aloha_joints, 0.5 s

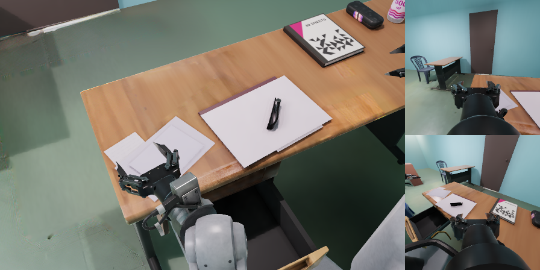R joints -132 51 110 122 49 -33 -51, 303 -456 195, 76 29 -58, 37 -93 3, 88. L joints 61 -45 -17 -133 -56 33 -35, 535 200 193, 96 -15 -25, -16 -99 -1, 88. Camera 104 418 846, 44 -43 -79, -69 -72 0
[1.070, -0.783, -0.299, -2.319, -0.984, 0.572, -0.603, 1.00, -2.300, 0.899, 1.924, 2.128, 0.863, -0.578, -0.895, 1.00]

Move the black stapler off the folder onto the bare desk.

[0.934, -0.753, -0.142, -2.335, -1.051, 0.612, -0.658, 1.00, -2.300, 0.899, 1.924, 2.128, 0.863, -0.578, -0.895, 1.00]
